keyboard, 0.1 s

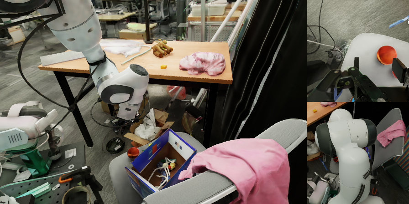R -183 572 609, -34 93 12, 74 19 65, 56. Camera 424, -4 57 82, 100 7 0

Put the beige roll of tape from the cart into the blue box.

> a1 r7 s9
